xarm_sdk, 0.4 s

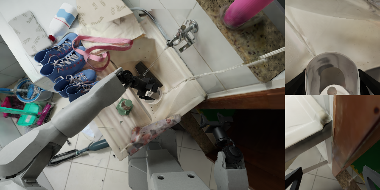R 360 -254 273, 78 -3 -62, -2 -100 2, 89. L 494 46 256, -29 -76 -59, -93 36 0, 74. Camera 410 147 933, 11 -5 -99, -3 -100 4
right.set_servo_cartesian([360.3, -254.1, 272.8, 178.6, -51.4, 0.0])
right.set_gripper_position(843)
left.set_servo_cartesian([494.5, 46.3, 256.2, 179.7, -54.0, -110.6])
left.set_gripper_position(697)

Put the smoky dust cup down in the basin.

left.set_servo_cartesian([495.0, 43.0, 233.0, 180.1, -54.5, -110.4])
left.set_gripper_position(544)
